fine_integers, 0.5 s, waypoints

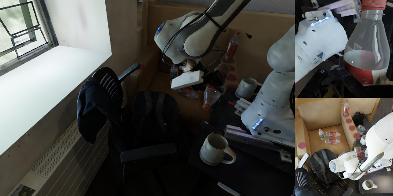R 201 68 155, -64 -33 -70, 76 -11 -64, 63. Camera 119 683 588, 43 -63 -65, -82 -57 1
20077,6831,15526,-18914,-19157,10866,6327

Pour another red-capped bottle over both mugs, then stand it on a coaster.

19294,-18157,15526,-21758,-14690,9225,2294
